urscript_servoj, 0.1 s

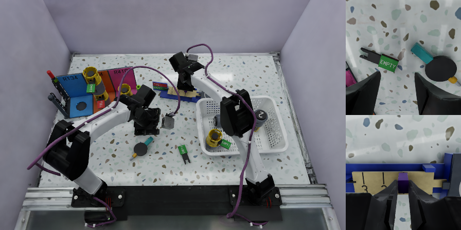R joints 32 137 120 -45 24 37, 490 -52 61, 56 -11 -82, -20 -98 0, 14. L joints -33 92 63 -44 11 59, 274 126 75, 13 -31 -94, -99 4 -15, 55. Camera -165 19 967, 49 -1 -87, -1 -100 0
servoj([0.5515, 2.3929, 2.0950, -0.7925, 0.4173, 0.6424]) # right
rq_move(212) # right
servoj([-0.5712, 1.6069, 1.0909, -0.7614, 0.1861, 1.0327]) # left
rq_move(91) # left

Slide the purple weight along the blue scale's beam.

rq_move(233) # right
servoj([-0.6324, 1.6540, 1.1832, -0.9277, 0.2414, 1.2497]) # left
rq_move(87) # left
